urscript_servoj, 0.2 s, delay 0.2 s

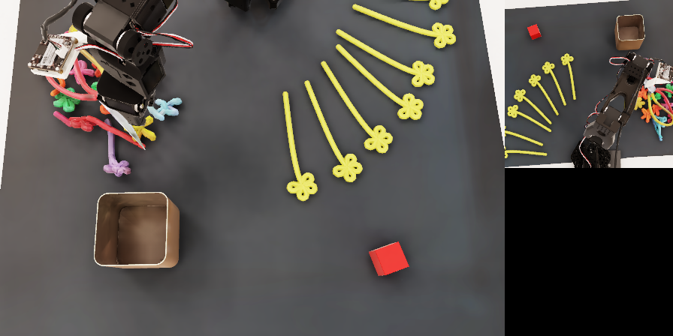R joints 31 15 -8 81 18, 202 -119 66, 4 -3 -100, -96 26 -5, 18. Camera 385 14 561, -24 -1 -97, -4 100 0
servoj([0.5391, 0.2567, -0.1467, 1.4160, 0.3133])
rq_move(215)

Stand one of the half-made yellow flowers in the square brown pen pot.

servoj([0.4324, 0.1771, -0.0114, 1.3374, 0.5182])
rq_move(218)
